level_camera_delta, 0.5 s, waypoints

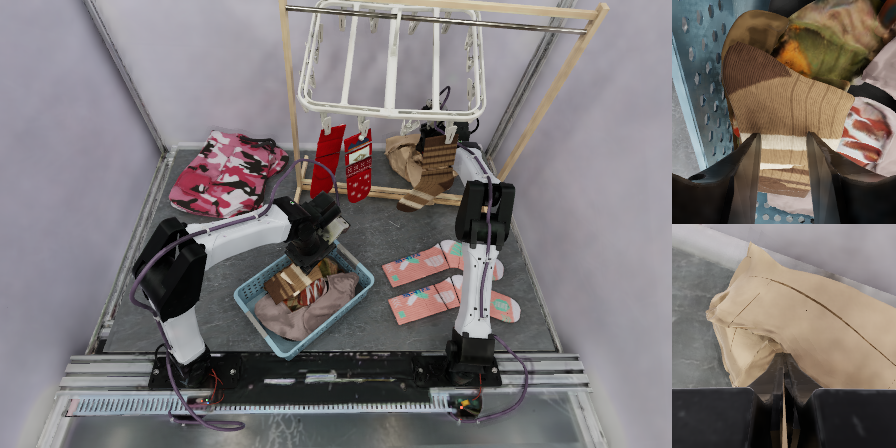R 283 784 858, -36 47 80, 91 1 41, 0. L -64 810 435, 13 97 21, 70 6 -71, 31. Camera 891, 2 82 57, 100 -2 0

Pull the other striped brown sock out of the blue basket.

R500503499498500500500 L499505498500500500494
